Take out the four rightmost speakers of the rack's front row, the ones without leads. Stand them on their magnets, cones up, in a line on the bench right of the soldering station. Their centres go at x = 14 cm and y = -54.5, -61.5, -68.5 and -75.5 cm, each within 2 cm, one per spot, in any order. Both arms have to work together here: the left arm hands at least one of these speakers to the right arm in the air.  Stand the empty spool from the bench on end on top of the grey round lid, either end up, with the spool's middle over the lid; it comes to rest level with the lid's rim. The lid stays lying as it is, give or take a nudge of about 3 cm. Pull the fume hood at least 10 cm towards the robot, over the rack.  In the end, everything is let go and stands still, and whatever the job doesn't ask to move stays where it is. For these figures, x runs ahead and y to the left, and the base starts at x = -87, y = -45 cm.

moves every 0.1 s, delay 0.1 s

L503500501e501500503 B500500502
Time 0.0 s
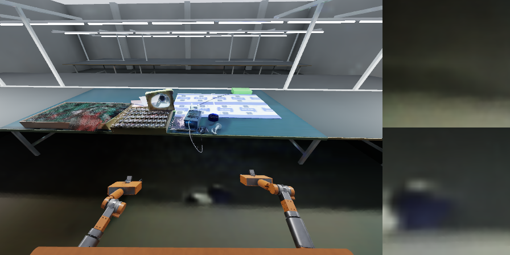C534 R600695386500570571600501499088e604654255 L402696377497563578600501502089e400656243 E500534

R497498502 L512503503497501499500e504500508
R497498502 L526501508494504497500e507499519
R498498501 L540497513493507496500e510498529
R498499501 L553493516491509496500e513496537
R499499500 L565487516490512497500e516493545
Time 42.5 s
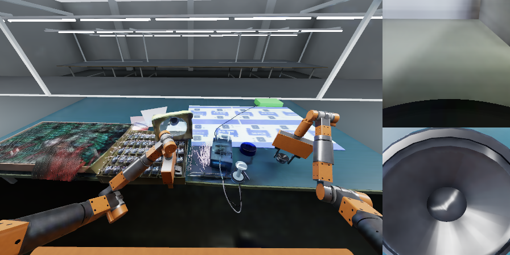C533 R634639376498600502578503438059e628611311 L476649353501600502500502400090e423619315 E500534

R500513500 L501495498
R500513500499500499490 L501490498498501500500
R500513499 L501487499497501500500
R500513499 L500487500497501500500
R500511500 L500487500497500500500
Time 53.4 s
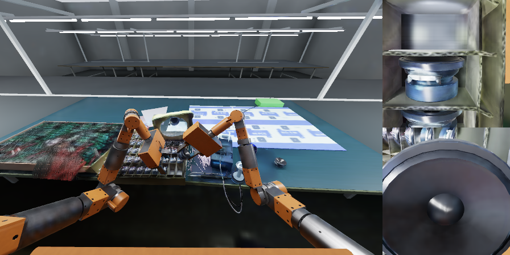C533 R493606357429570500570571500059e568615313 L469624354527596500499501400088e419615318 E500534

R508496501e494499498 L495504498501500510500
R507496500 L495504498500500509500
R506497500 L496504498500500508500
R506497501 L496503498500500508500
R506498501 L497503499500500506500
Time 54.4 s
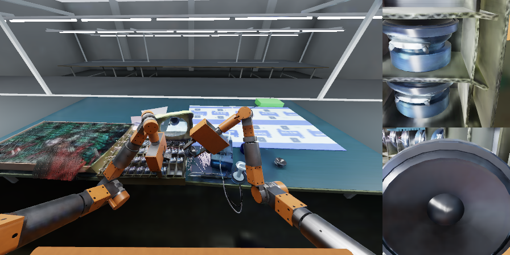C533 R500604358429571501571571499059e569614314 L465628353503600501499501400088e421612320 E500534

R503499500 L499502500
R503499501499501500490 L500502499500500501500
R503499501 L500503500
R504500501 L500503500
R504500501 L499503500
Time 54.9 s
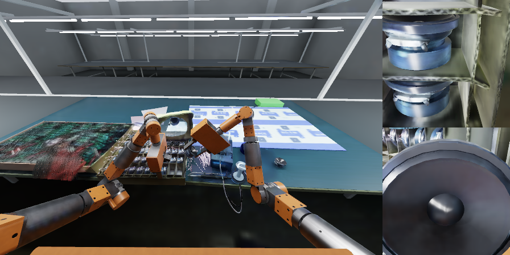C533 R500603357429570501570571499059e569614314 L465629353501600501499501400088e421612320 E500534

R504499500500501500490 L499503500
R504499500e493501497 L500504500
R504499501e493500497 L500504500
R503499501 L500503500
hold
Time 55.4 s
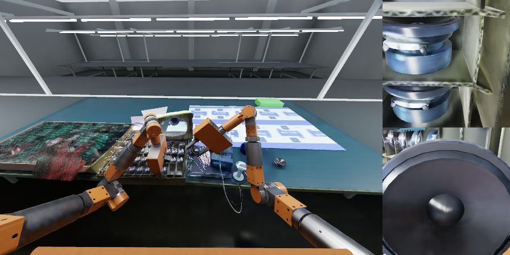C533 R503603358429571502571571498059e568614314 L465630353501600501499501400088e421612320 E500534

hold
hold
hold
hold
hold
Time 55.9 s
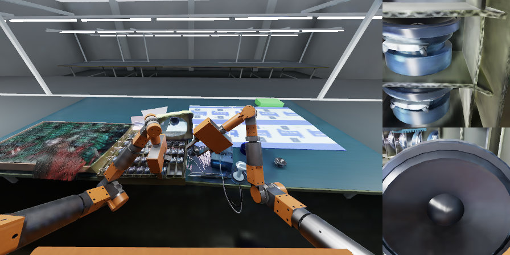C533 R503603358429571502570571498059e568614314 L465630353501600501499501400088e421613320 E500534

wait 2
R505500504500502499490e501500500
R518499514502507499490e504500501
R536497528503512498490e510499503
R555496537503516497490e515497506
R574495543504520497490e519497507
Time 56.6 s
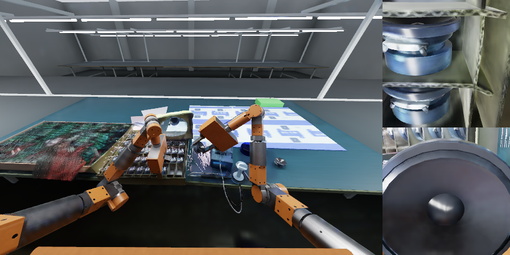C533 R517602368433573515572569488059e572614315 L465630353501600501499501400088e421613320 E500534

R589496543503524496490e522497507
R600497537501527496490e525496507
R608499528499528497490e527495507
R611501517498529498490e527495506
R608503505496528499490e527495505
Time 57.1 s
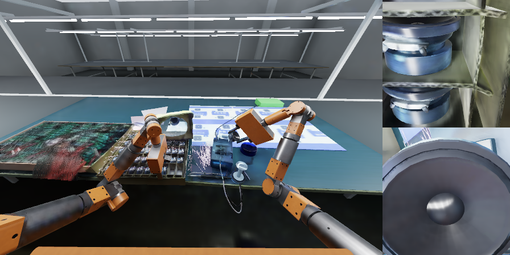C533 R571602386454577544563563454059e584612318 L465630353501600501499501400088e421613320 E500534

R599505495495526500490e525494505
R586506488495523501490e523495503
R568506484495519502490e519496502
R550505486496514502490e514497502
R528503491498508502490e508498501
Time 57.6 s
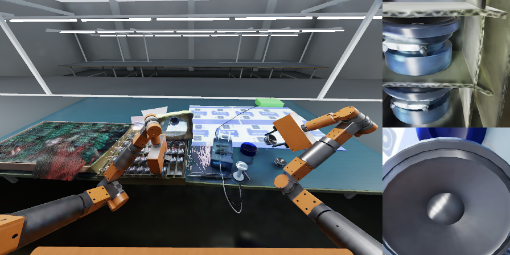C533 R613606380472581551539558428059e594610320 L465630353501600501499501400088e421613320 E500534

R510501496500503501490e503500500
R502500499
hold
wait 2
R500505500497500498490 L500505499500501501500
R500511500494499497490 L500509498
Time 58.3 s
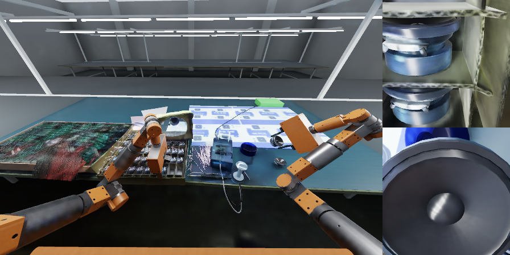C533 R616606379474582551537557427059e596609320 L465631353501600501498501400088e420613320 E500534

R500513500494499497490 L500511498500501500500
R501513500494499496490 L500511499500502500500
R501513499494499496490 L500512500
R501513499494499496490e509504497 L500512500
R500513500493499496490e509504497 L499506494
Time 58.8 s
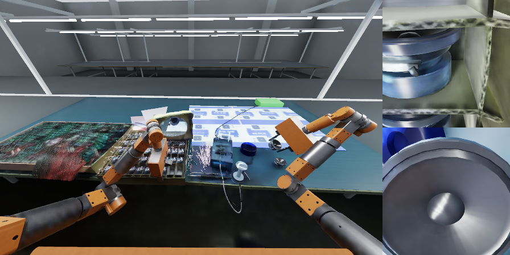C533 R616613378478589540542546422059e597610319 L465637352500600502496502400088e419616318 E500534

R501513500493499496490 L499501488
R500513499494499497490 L500501492
R501513499494499497490 L500503497
R501513500494499496490 L500502505
R500513500494499496490 L500502510
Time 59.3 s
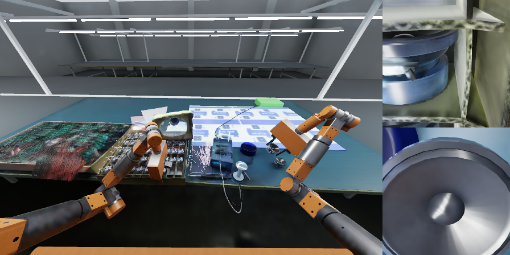C533 R616621378484594529546533418059e599612318 L465638351501600502497502400089e418618316 E500534

R500513499494499496490 L500506507
R500513499494499496490 L500511502
R500512500493499496490 L500513500
R500512500493499497490 L499514499
R501512500494499497490e506501499 L499514499
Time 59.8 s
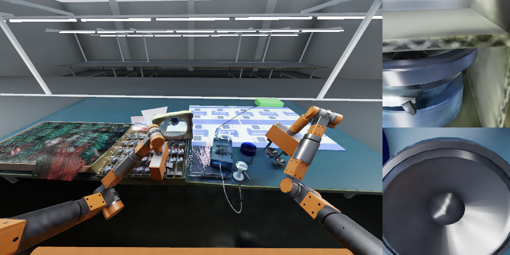C533 R616628378490598516550519415059e600612318 L465643352501600502496502400089e417619316 E500534

R501513499494499496490e505501499 L500514500
R501513499494499496490 L500513500
R500513500494499496490 L499513499
R500513500494499497490 L502508497
R500512499495499497490 L504502495
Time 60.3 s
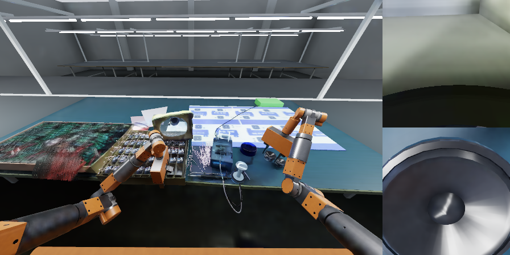C533 R616635377496600505552506415059e601612318 L465650352500600502496502400089e415621314 E500534

R500512499496499498490 L503500496
R500513500497500498490 L501500497
R500513500 L500495498498500500500
R500513500 L501490498
R500513500 L501487499498500500500
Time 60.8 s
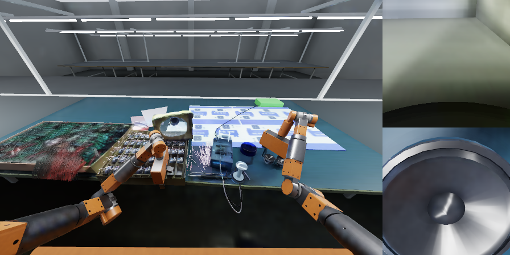C533 R618641378500600501553501415059e601614317 L465648352500600501498501400090e416621314 E500534

R499512499 L501487499497501500500
R499510499 L501487500497501500500
R500509500 L501487500497500500500
R500504500 L501487500496500500500
L501487500495500500500
